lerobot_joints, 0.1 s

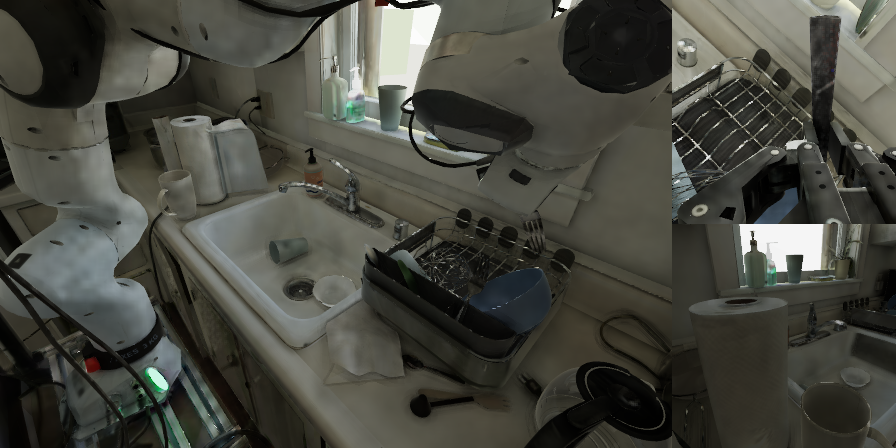R joints -46 13 -9 -92 57 109 61, 545 -445 351, 73 30 -62, 58 -74 33, 12. Camera 4 -594 577, 58 61 -54, 73 -69 -1
{"j1.pos": -46.5, "j2.pos": 13.4, "j3.pos": -8.9, "j4.pos": -92.3, "j5.pos": 56.9, "j6.pos": 109.2, "j7.pos": 60.9, "grip.pos": 14}

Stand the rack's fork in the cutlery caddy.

{"j1.pos": -51.1, "j2.pos": 10.5, "j3.pos": -10.5, "j4.pos": -99.0, "j5.pos": 67.1, "j6.pos": 103.8, "j7.pos": 60.5, "grip.pos": 1}
